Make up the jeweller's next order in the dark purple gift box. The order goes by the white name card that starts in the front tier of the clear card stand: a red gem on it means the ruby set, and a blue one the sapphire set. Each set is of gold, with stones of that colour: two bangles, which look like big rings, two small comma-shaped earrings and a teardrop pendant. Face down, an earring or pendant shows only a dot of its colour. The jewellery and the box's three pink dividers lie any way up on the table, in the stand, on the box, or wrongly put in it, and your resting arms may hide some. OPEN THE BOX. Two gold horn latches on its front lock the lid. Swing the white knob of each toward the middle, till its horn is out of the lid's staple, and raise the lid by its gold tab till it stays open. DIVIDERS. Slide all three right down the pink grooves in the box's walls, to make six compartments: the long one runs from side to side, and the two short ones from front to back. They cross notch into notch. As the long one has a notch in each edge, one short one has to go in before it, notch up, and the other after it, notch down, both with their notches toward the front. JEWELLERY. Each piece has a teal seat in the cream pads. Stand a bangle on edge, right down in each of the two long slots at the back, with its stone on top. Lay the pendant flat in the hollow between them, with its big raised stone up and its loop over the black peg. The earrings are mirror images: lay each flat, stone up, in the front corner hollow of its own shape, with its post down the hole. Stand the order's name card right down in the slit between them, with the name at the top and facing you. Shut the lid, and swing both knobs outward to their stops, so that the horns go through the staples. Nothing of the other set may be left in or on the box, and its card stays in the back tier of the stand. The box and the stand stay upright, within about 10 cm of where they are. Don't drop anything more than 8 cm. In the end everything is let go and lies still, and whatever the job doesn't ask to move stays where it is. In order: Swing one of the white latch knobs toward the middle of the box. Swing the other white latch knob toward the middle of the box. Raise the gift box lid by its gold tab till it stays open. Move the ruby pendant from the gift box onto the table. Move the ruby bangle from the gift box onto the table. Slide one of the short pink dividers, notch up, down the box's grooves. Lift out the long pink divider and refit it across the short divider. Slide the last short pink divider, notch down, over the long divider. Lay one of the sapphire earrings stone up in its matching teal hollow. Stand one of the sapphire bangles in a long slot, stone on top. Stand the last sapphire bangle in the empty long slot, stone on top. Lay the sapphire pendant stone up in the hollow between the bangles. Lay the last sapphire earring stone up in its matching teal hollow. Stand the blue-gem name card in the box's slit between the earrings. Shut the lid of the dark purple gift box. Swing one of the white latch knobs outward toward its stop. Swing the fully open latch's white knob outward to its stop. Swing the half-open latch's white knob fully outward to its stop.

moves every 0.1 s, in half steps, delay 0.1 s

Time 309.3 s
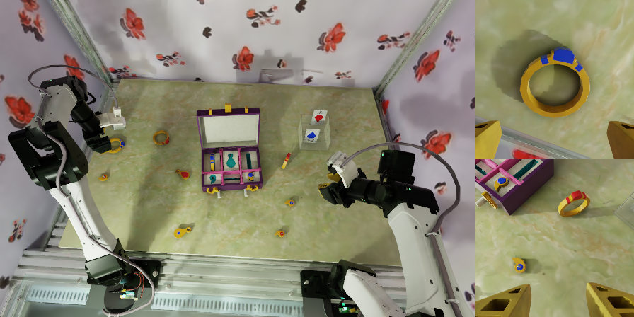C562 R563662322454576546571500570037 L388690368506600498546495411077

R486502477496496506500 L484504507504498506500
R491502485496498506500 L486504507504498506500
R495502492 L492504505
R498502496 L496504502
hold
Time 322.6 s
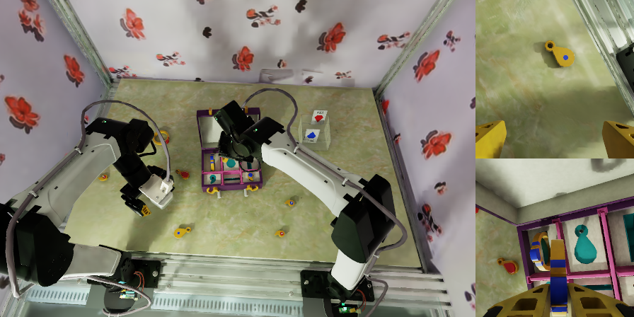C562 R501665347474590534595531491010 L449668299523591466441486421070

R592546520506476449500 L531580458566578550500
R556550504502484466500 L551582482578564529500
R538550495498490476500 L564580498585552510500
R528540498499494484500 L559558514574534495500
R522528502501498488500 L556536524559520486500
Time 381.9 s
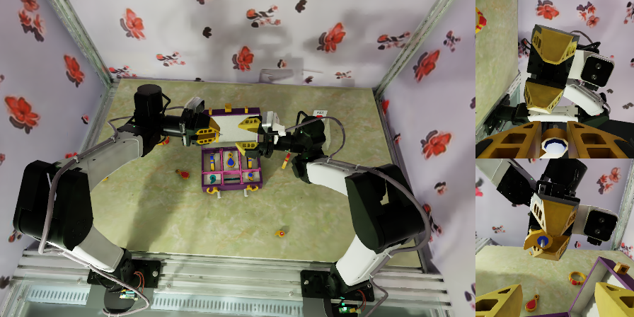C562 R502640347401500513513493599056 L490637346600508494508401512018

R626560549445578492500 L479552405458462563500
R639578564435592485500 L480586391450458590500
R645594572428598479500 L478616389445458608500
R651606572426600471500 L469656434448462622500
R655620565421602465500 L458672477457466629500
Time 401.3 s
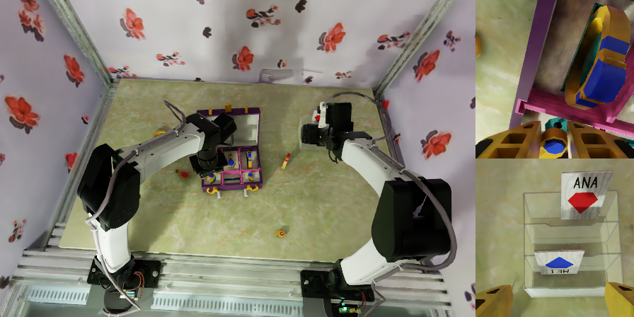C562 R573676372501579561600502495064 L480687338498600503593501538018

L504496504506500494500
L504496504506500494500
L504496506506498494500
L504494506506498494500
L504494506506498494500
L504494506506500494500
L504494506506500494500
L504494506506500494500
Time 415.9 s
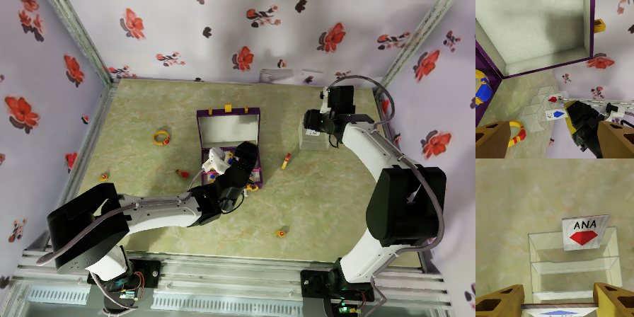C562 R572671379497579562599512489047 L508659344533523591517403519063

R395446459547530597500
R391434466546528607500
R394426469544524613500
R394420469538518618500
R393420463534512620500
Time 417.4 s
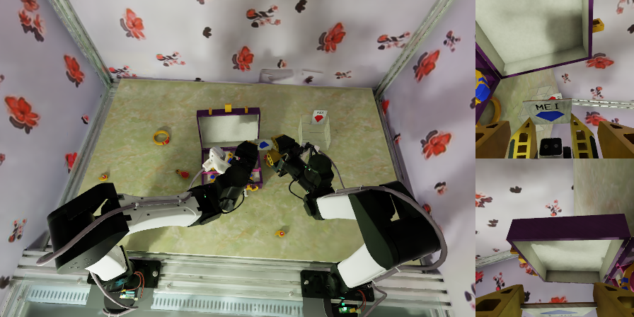C562 R528669355438508578485596478047 L508658344533523592517403519063

R487482483506494506500
R487486483506494506500
R489486485506496504500
R495488490504498504500
R498490496
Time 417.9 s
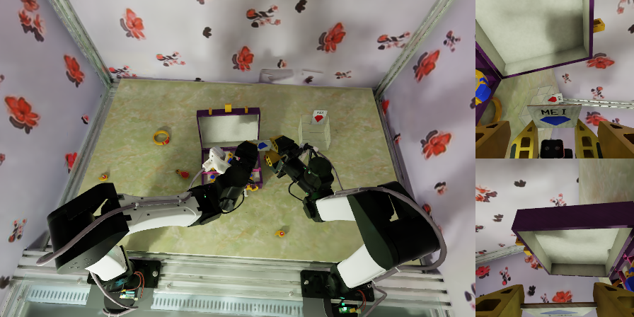C562 R527668353436505577482596479047 L508659344533524591517403519063

R500492500
R500494500
R500494500
R500496500
R502496500
R502496500
R502496500
hold
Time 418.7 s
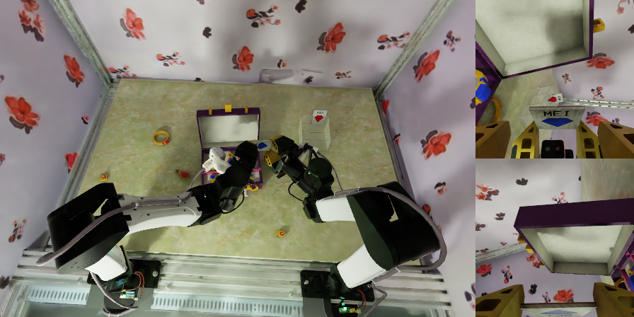C562 R526667352436503577481596480047 L508659344533524591517403519063

hold
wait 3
L499498508
L497498514
L500498524500502498500
L504502530500502496500
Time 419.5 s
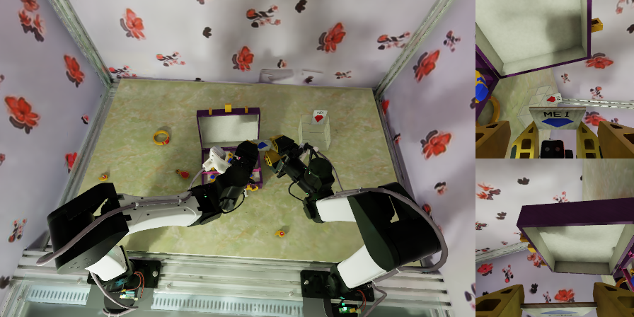C562 R526667352436503577481596480047 L509658344533523592516403519063

L507506536
L510506533
L510500527
L508496522
L503496516
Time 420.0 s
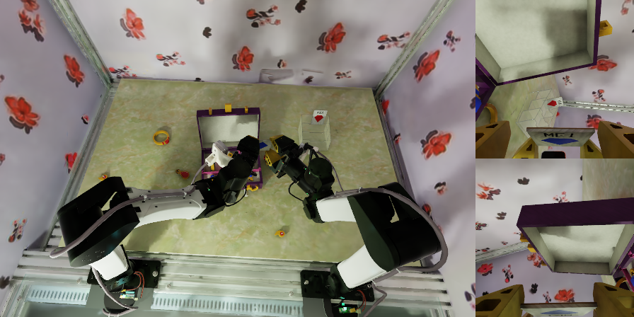C562 R526667352436503577481596480047 L510660349533524591516403520063

L501494512
L501494510
L499492510
L499492510
L499492510
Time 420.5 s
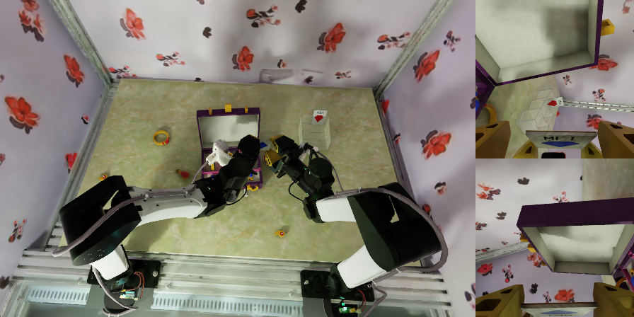C562 R526667352436503577481596480047 L510660350533525591516403520063

L499492508504500498478
L502492504504502498478
L502494502502502498489
L502498500502502500495
L502498500502500500495
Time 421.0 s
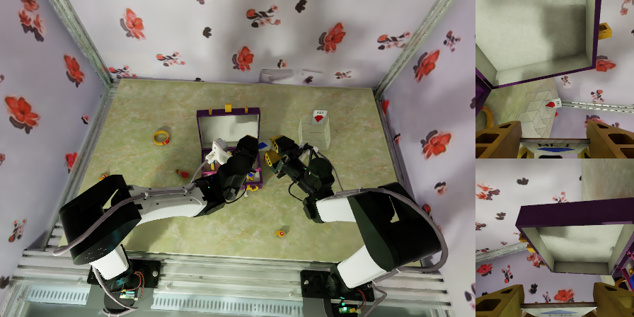C562 R526667352436503577481596480047 L510660351534524591515403520047

L502498500502500500495
L500498500502500500505
hold
hold
hold
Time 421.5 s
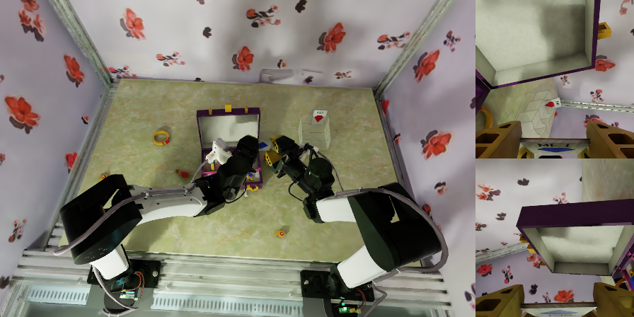C562 R527667352436503577481596480047 L510659351534523591515403519047

R498500500500498500521
R498500500500498500521
R498500500500498500513
L498508498
L498508498
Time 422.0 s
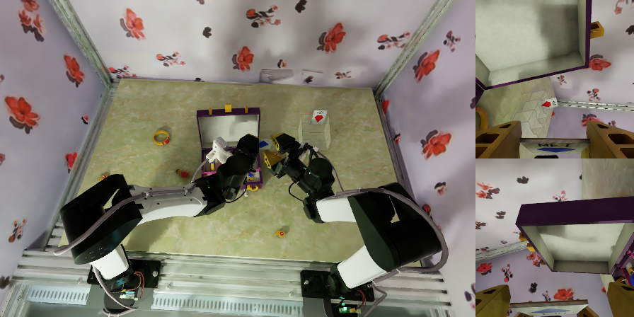C562 R526667352435503576481596480067 L511658351534521592515403517047

L498508498
L498508498
L498508498
R512500493 L498508498
R521500482500502500500 L498508498
R538498463502502496500 L494508502
R551494448503504492500 L491508509
R553488450510502467500 L482502505497500514500
R545490455514500443500 L474496504496500528500
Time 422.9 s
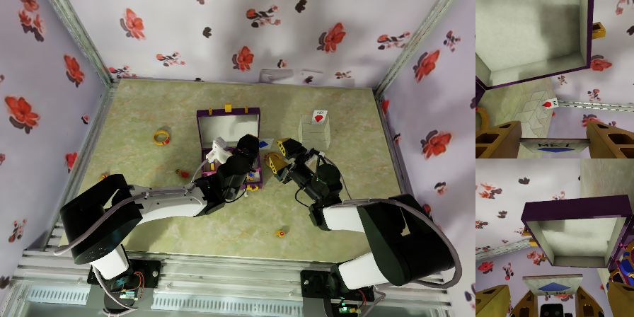C562 R531665346436504577483597481068 L510659351534522591515403518047

R545496457516494415500 L471480482496502558500
R547518455513492395500 L467450464500504580500
R551534454508484381500 L461428455505508598500
R551536454507476377500 L450434447506508612500
R553542450505466377500 L436480446505508626500
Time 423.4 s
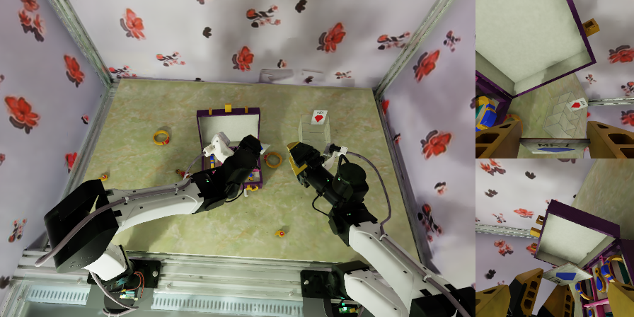C562 R542654339440520577531595500068 L508654348527536590549415519047

R554546442501458378500 L424514447503510634500
R552556434502446382500 L420530449505512632500
R551558428502438386500 L423524455507512626500
R551562424505426395500 L440520468509510598500
R551558422507418405500 L453524481509506574500
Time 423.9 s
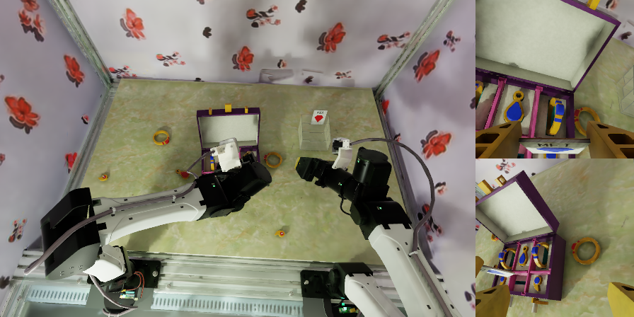C562 R553655333450554567583551521068 L502657338507547588594467510047

R547550425510412419500 L463542493507502550500
R539548427511408431500 L470558496506500534500
R524538436509420451500 L474558498506498524500
R510526447508434467500 L486540501507498514500
R495514462505454484500 L494512504511496507500
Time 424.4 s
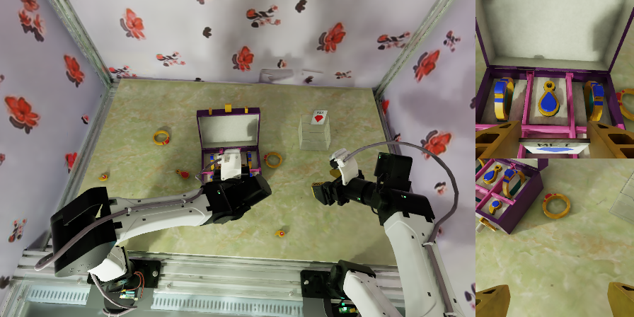C562 R563662323454573551580509559068 L498667336499548588599491506047

R490504475501470492500 L494498504510496503500
R491500483498482498500 L490494503510496505500
R493498488496490502500 L490494501508496505500
R493498490496494504500 L488496501509496507500
R495500490494496506500 L488496501509496507500
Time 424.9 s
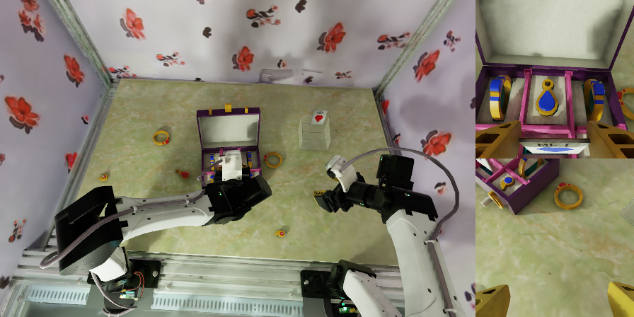C562 R562663320453575546570501571068 L499668336499547588599491506047

R495500492494496504500 L490498501506498506500
R498500496 L492500501504498504500
hold
hold
hold
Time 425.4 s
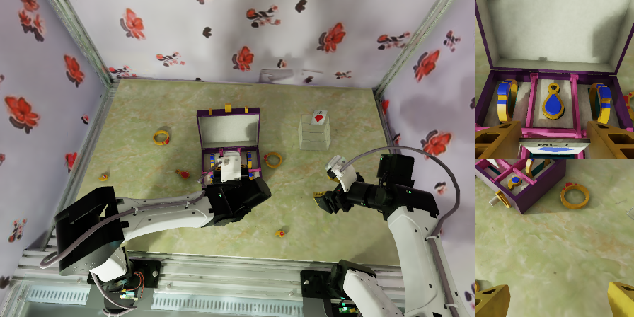C562 R561663320450575543569504573068 L497667336496544590599493507047

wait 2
L502502500
L502506500500502502500
L502510500498502502500
L502516500498502504500
L502518500498500506500
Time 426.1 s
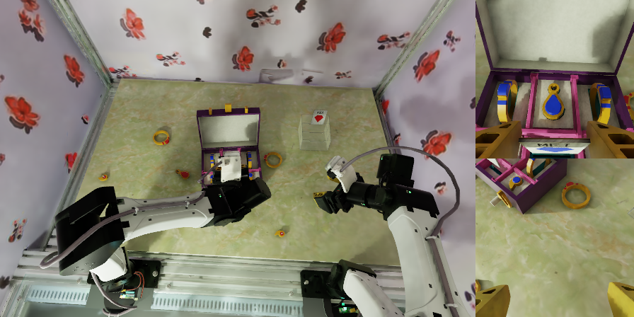C562 R561663319450575543569504573068 L497668336496544590600494507047

L502520500496500506500
L502520500
L502516502498500504500
L502512502
L504510502
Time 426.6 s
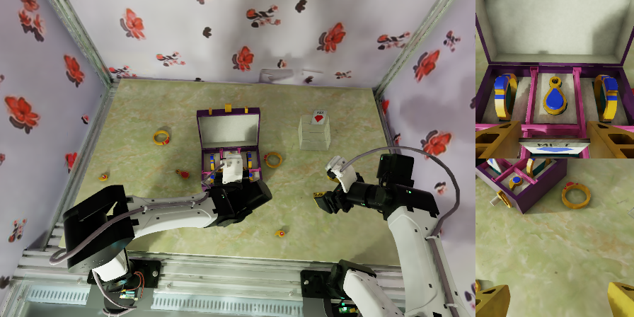C562 R561663319450575543569504573068 L498672336495545589600498507047

L502506502
hold
hold
hold
L500504500498500502500
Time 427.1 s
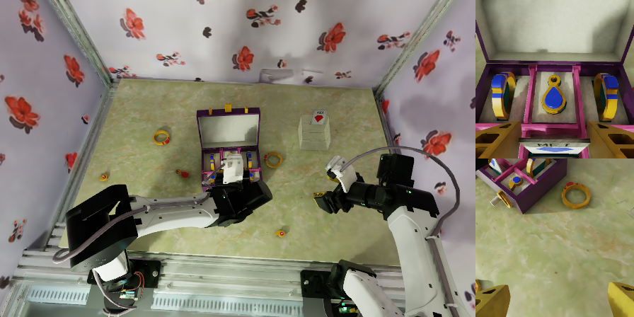C562 R561663319450575543569504573068 L498672336495545589600498507047

L500506500
L500510500498500504500
L500512500
L500512500496500506500
L500512500
L500510500
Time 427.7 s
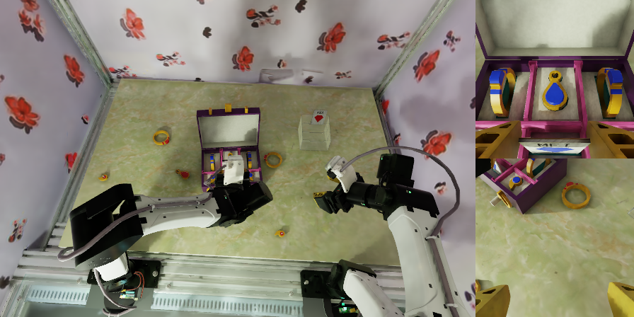C562 R561663319450575543569504573068 L498675336494546589600500507047

L500506500
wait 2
L498508502
L496512504
L496514504500498500500
L496516502
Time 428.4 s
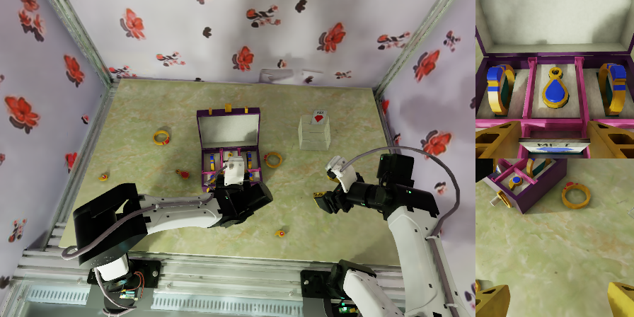C562 R561663319450575543569504573068 L498676336494546589600501507047

L498518502500498496500
L496514502
L496508502
L498506502
L498506500
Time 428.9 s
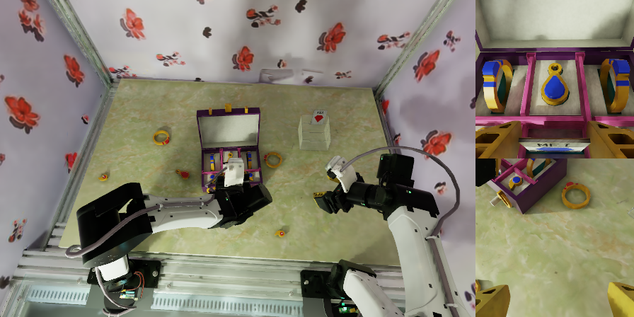C562 R561663319450575543569504573068 L498678336494546589600501507047

L498506500
L498506500
L498506500
L498506500
L498506500
L498504500
L498504500
L498504500
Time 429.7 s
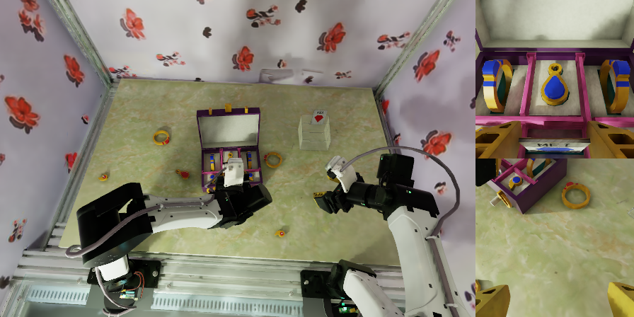C562 R561663319450575543569504573068 L498678336494545589600499507047

L498504500
L498504500
L498504500
L498504500
L498504500
L498504500
L500500500500500500500
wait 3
L500500500500500500514
L500500500500500500511
L500500500500500500506
L504492500
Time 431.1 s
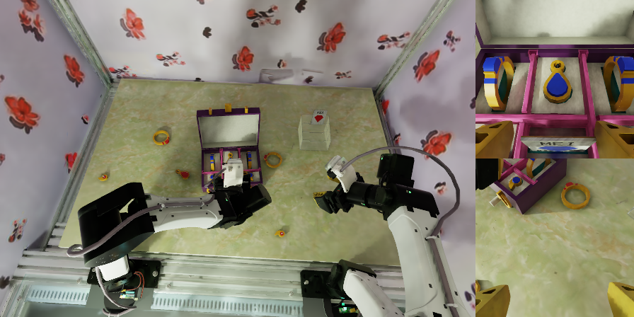C562 R561663320450575543569504573068 L497680336493546589600500508059

L504488502
L504488502
L504488502
L504490502
L504478502
L504468502
L504442502
L504414502
L503398518500500496500
L498398532
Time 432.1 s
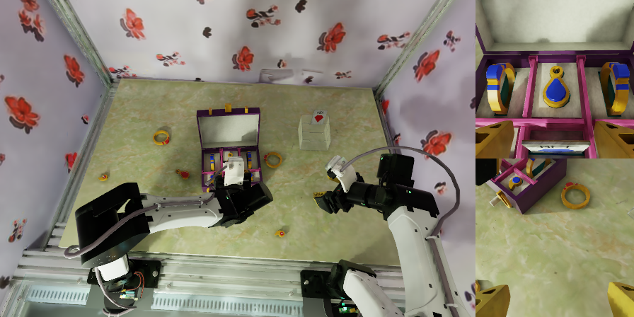C562 R561663320450575543569504573068 L498675337493546589600500508058

L489408565492500501500
L484416589486502505500
L485410607484506505500
L490410613484510507500
L495428605483514511487
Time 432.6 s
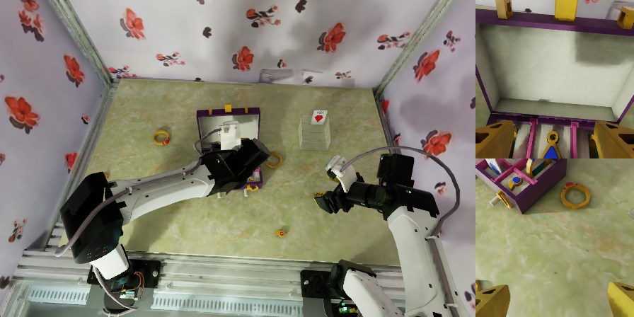C562 R561663320450575543569504573068 L496655355492548587599493513058

L501450598481516513487
L503478568481516515493
L505494544483516515500
L507506514487514513500
L510510501491512511500
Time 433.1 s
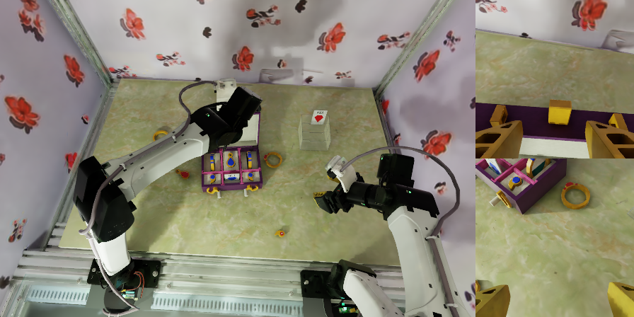C562 R561663320450575543569504573068 L494642374493552585599494511046

L508512497493510509500
L508508499494508506500
L508506501496506504500
L506506502496504504500
L506504502
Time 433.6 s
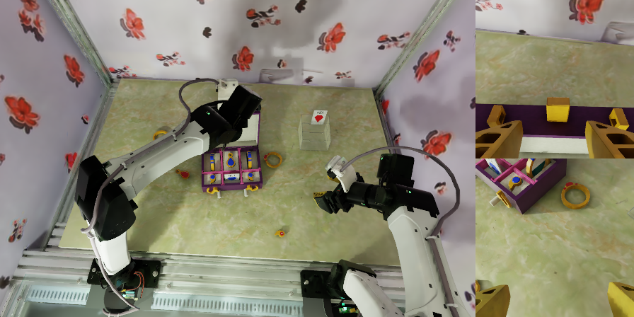C562 R561663320450575543569504573068 L495644373495554584600498508046

L504502502
hold
hold
hold
hold
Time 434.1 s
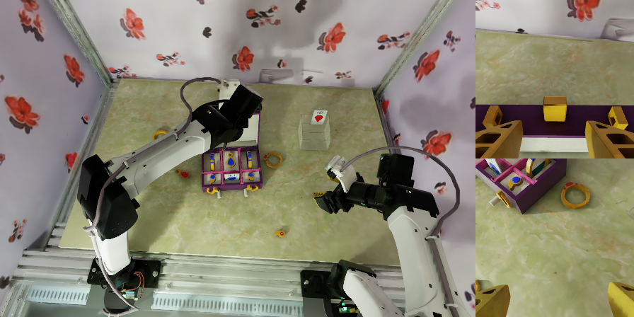C562 R561663320450575543569504573068 L495644374495555583600499507046

hold
L500502504
L499504508
L499510516
L498516526
L498520532
L503518536502502498500
L506506532506502494500
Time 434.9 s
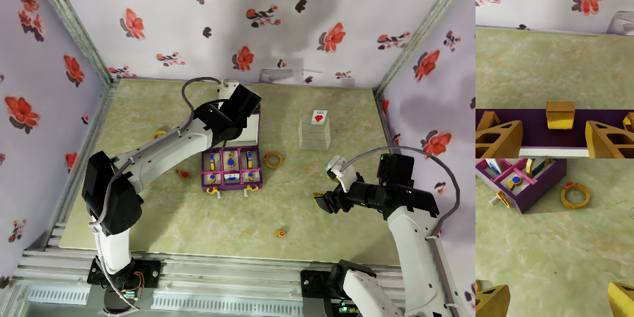C562 R561663320450575543569504573068 L494649376493557582600502507046

L510496527507502491500
L511494517508502493500
L511492513508502493500
L511492511506502494500
L509492511506502494500
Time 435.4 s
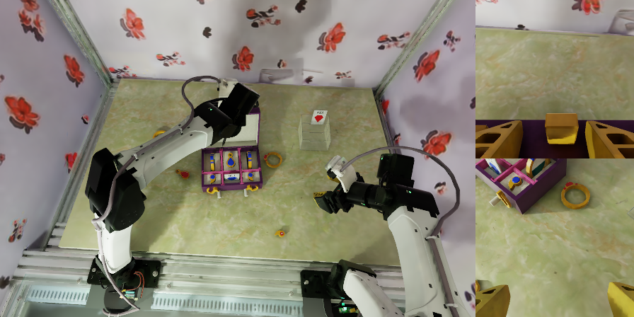C562 R561663320450575543569504573068 L494650379494557582600502507045

L509492511506500494495
L509492511506500494495
L507492510506500494495
L505492508506500496495
L502492504504500498495
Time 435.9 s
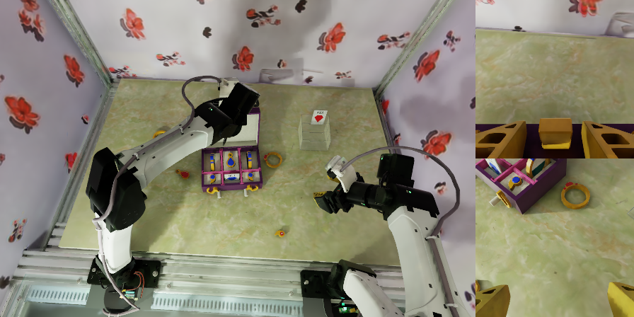C562 R561663320450575543569504573068 L495650380495556582600500506039

L500496500502500500495
L498500498500500500495
L498500498500500500495
L498500498500500500495
L498502496500500500495
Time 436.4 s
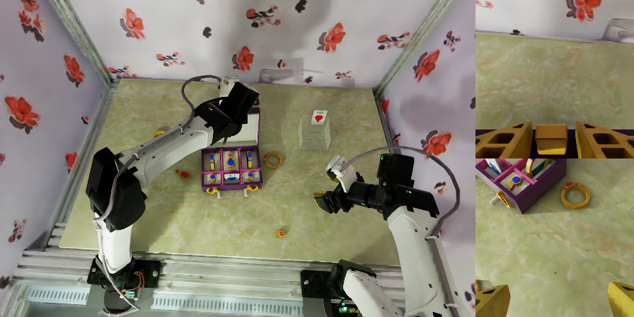C562 R561663320450575543569504573068 L495649381496555583600498506030

L498502496498500502495
L498502496498500502495
L496502496498500502495
L498502496498500502495
L500502496498500502495
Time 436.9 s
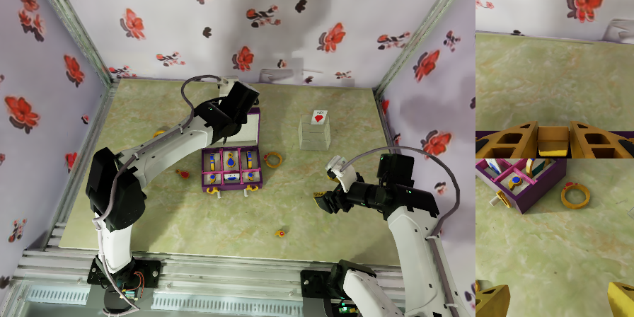C562 R561663320450575543569504573068 L495649381496555583600498506021

L500502496498500500495
L502502496498500500495
L502502496498500500495
L502502496498500500508
L500502496
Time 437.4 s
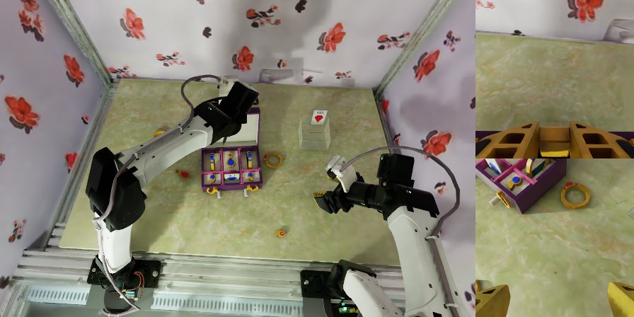C562 R561663320450575543569504573068 L495649381495555583600499506020

L503500492
L505500488498502500500
L505496480
L504492470
L505488456
L506484439496502500500
L505482421494502500500
L506482411492502501500
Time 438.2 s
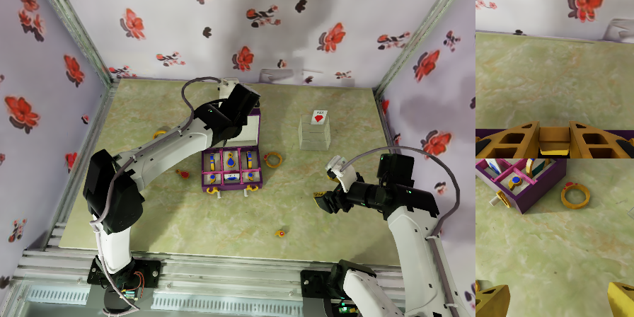C562 R561663320450575543569504573068 L495648378495555584600499507020

L507488399490502501500
L507494393490502499500
L506502389490502499500
L506510387490502499500
L506520391490502499500
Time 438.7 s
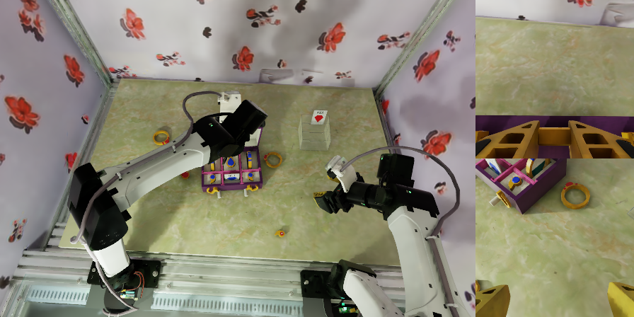C562 R561663320450575543569504573068 L496646361495558581600499507020

L507528395490502499500
L505536399490502499500
L505544403490502499500
L506552407490502499500
L504558414490502499500
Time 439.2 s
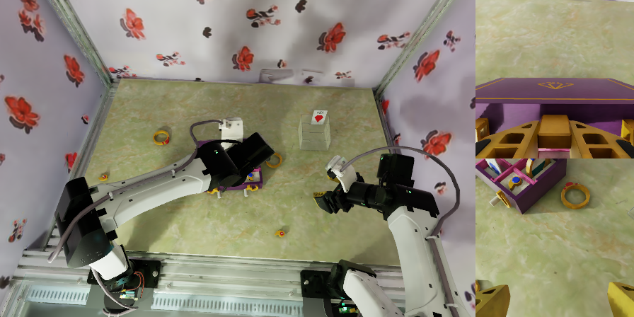C562 R561663320450575543569504573068 L497652344495561579600499507020

L504566419490502499500
L505572425490502499500
L504576438490500499500
L502578448492500497500
L503578458492500497500
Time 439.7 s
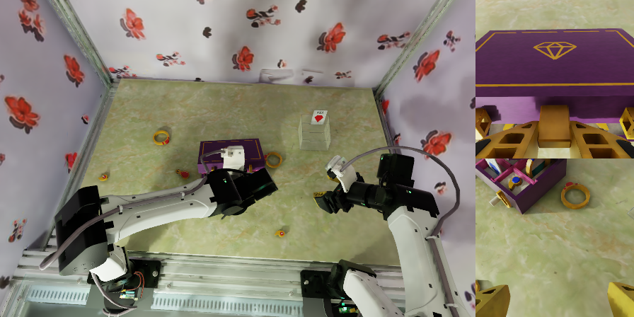C562 R561663320450575543569504573068 L498664330496565576600500506020

L501582462492500499500
L502578472492498499500
L500576478492498501500
L501566484494498500500
L499558488
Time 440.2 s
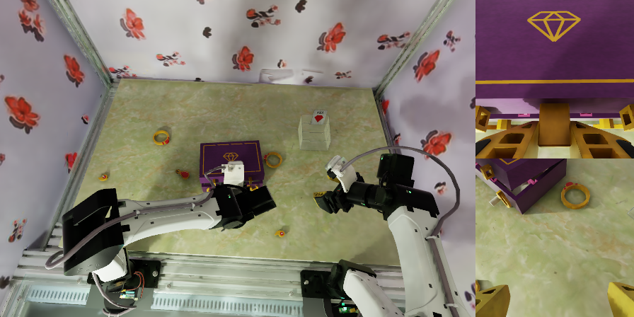C562 R561663320450575543569504573068 L499676325496567574600499505020

L499546492
L500540494
L500532494
L500526496
L498522496498500500520
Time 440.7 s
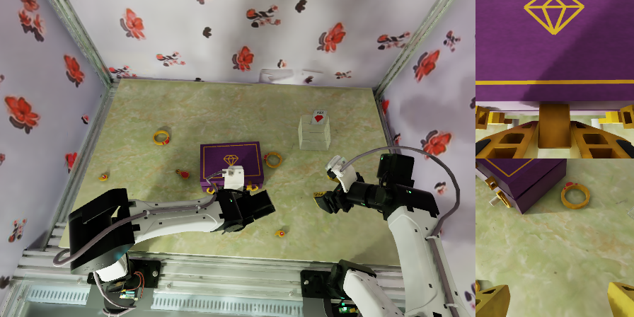C562 R561663320450575543569504573068 L499681324496568574600499506020

L498520496498500500520
L498518498498500500511
L496516498
L496514498
L496510500
